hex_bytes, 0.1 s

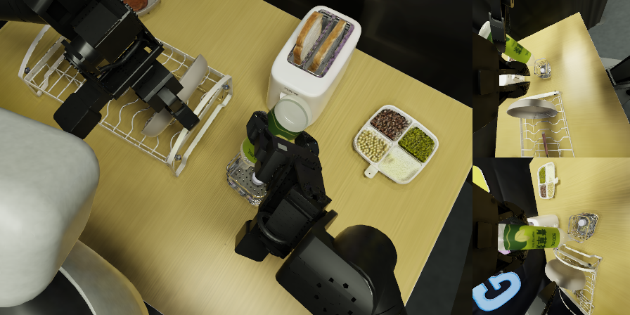R 76 668 298, 2 63 78, -90 -34 29, 61. L -83 682 308, 31 95 -5, -65 25 72, 14. Camera 945, 0 94 33, 100 0 0

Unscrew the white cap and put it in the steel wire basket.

81081480A7FE8097BAC64800800800800800800D97
